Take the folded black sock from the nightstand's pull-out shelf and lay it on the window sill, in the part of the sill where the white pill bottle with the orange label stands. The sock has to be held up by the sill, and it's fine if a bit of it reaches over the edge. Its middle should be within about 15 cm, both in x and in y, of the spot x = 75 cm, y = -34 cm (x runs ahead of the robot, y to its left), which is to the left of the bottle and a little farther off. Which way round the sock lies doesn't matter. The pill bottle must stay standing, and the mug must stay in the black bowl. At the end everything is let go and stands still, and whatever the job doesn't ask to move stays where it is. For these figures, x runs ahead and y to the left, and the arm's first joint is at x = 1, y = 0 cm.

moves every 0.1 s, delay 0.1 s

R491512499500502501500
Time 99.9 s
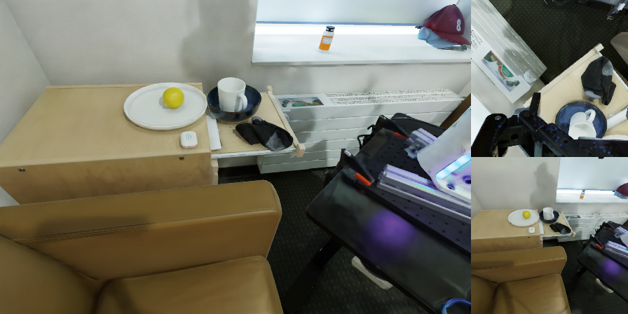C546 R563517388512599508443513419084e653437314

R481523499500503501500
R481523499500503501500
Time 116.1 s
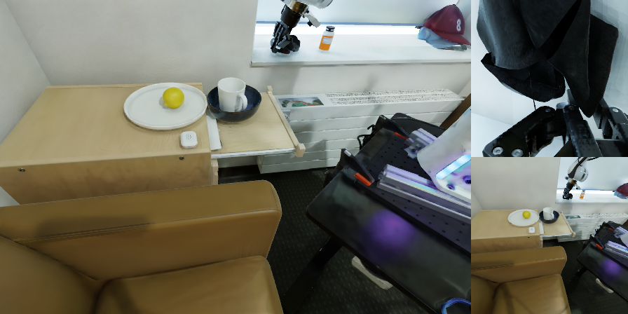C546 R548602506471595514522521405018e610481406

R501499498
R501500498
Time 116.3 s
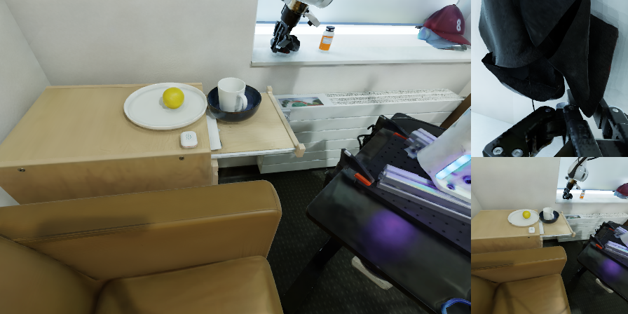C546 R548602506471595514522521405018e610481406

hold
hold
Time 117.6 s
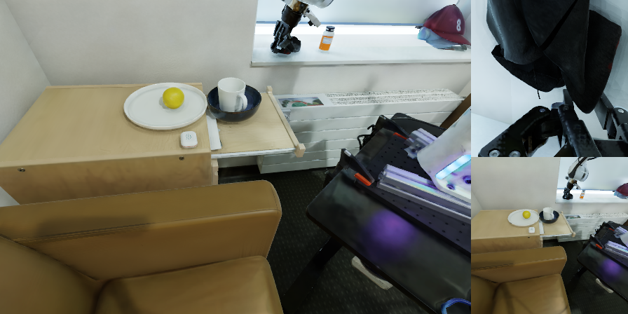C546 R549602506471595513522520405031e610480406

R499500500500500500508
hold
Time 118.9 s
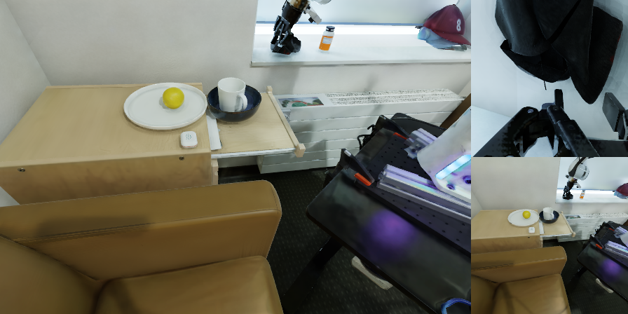C546 R548597506471595515522521405043e610478405

R514435482499500500519
R515439480498500500538
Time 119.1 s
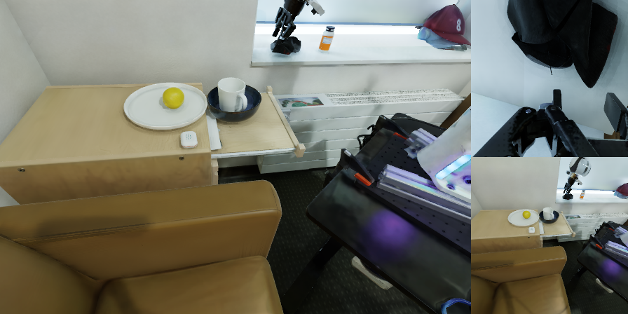C546 R549589506471594515522522405051e611472402

R515445480498500500528
R512461482498500500519
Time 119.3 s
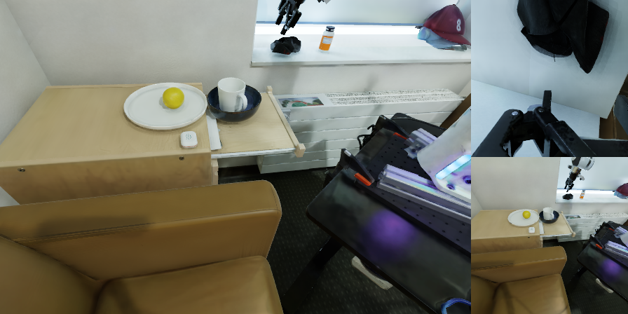C546 R550581505471594515522522405065e613467399

R509474485498500500510
R506488489
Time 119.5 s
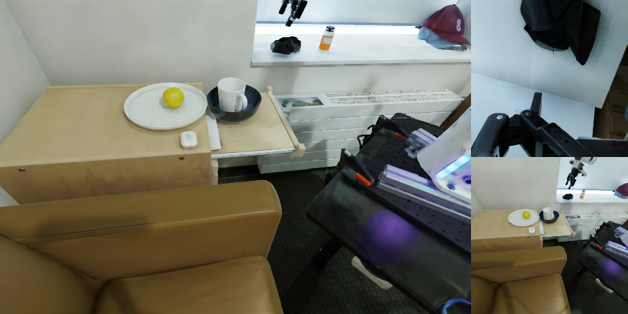C546 R552572503471595515522522405083e615461395

R503497492
R502501495
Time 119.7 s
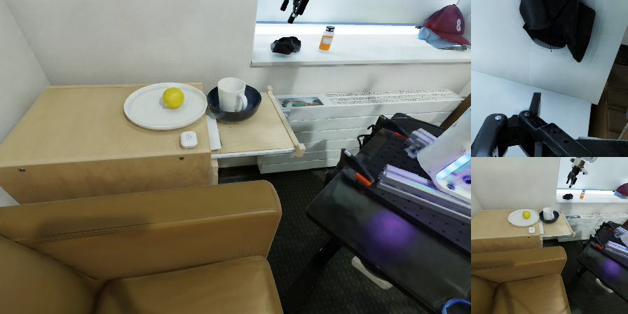C546 R553570501472595514523521405084e615459394

R502502497
R502500498
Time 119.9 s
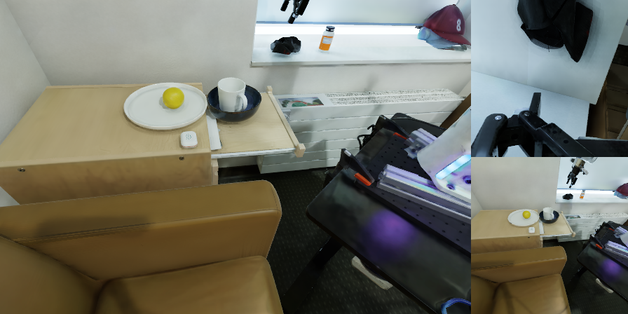C546 R553570501472595514523521405084e615459393

hold
hold
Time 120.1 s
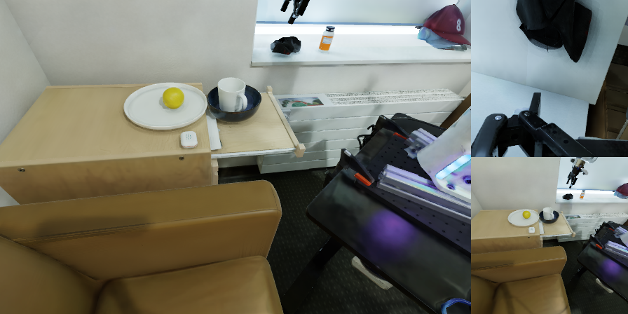C546 R553570500472595514522521405084e615459393

hold
hold
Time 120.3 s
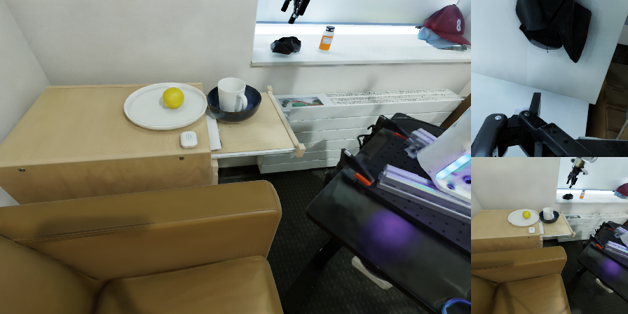C546 R554570500471595514522520405084e616459393

hold
hold
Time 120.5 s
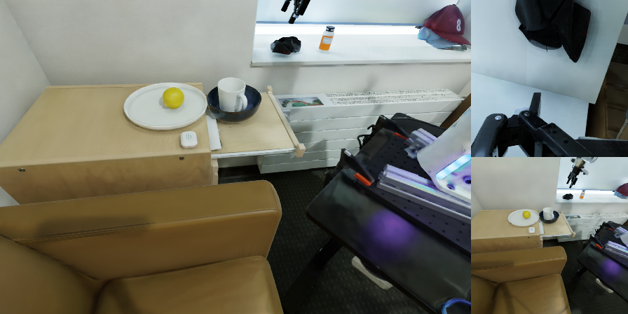C546 R554570500471595513522520404084e616459393

hold
hold
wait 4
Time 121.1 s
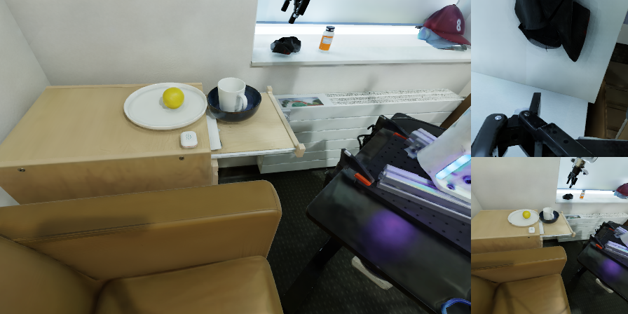C546 R554570500471595513522520405084e616459393

hold
hold
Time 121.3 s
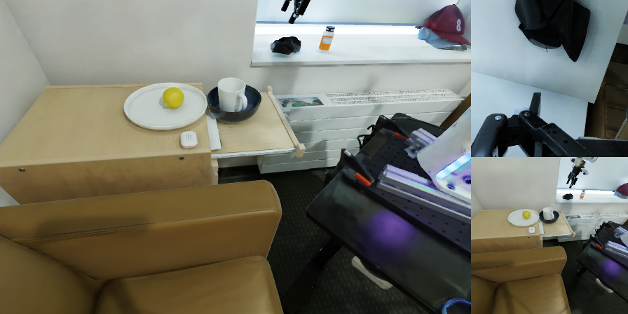C546 R554570500471595513522520405084e616459393

hold
hold
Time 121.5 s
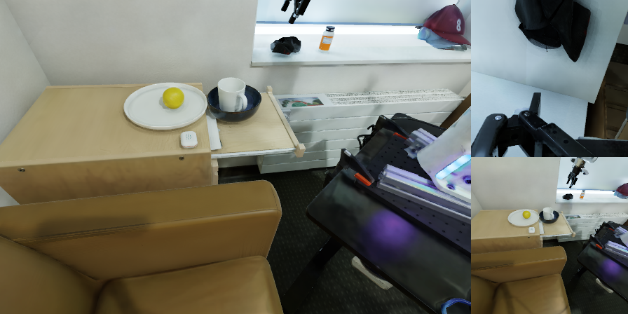C546 R554570500471595513522520405084e616459393

hold
hold
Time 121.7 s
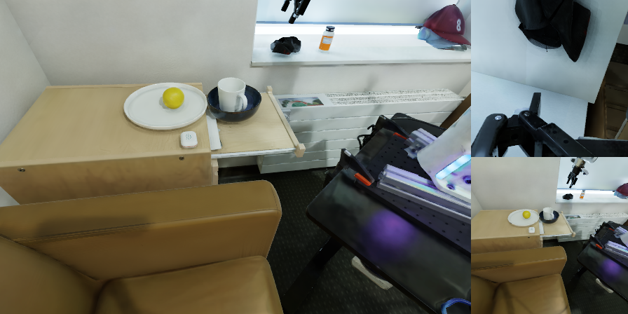C546 R554570500471595513522520405084e616459393

hold
hold
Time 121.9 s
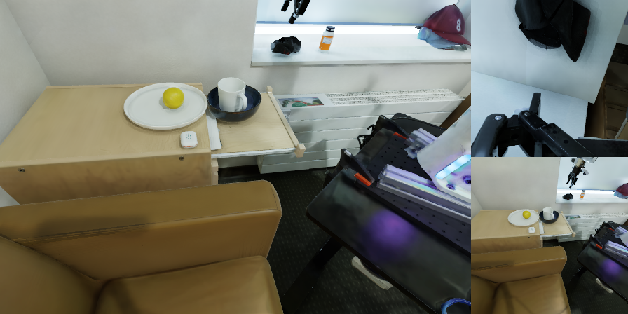C546 R554570500471595513522520405084e616459393

done
